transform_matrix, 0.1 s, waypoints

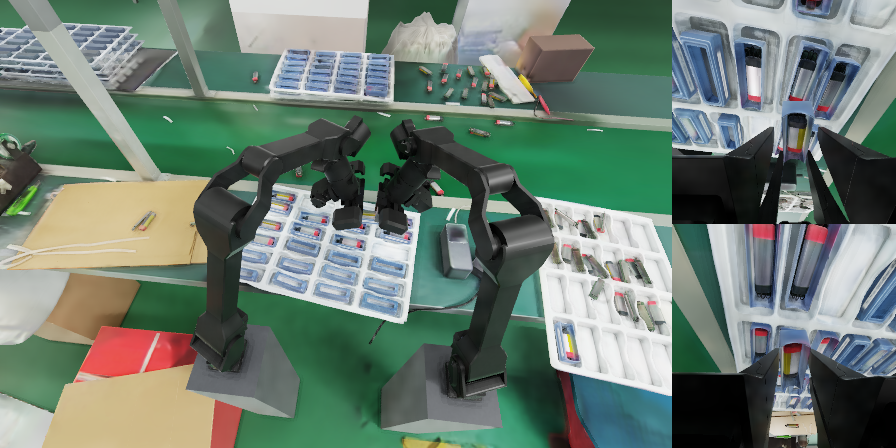R 346 -53 83, -3 37 -93, -100 0 3, 22. L 342 -7 86, -1 -36 -93, 100 0 -2, 40. Camera -121 5 700, 57 6 -82, 10 -99 0
right matrix: -0.008 -1.000 -0.026 0.346 -0.931 -0.002 0.365 -0.053 -0.365 0.027 -0.930 0.083; gripper: 0.022
left matrix: -0.009 1.000 -0.014 0.342 0.933 0.003 -0.359 -0.007 -0.359 -0.016 -0.933 0.086; gripper: 0.040

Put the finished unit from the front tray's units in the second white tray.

right matrix: -0.004 -1.000 -0.024 0.348 -0.930 -0.005 0.367 -0.073 -0.367 0.024 -0.930 0.083; gripper: 0.012
left matrix: -0.009 1.000 -0.018 0.350 0.932 0.002 -0.361 0.014 -0.361 -0.020 -0.932 0.096; gripper: 0.037
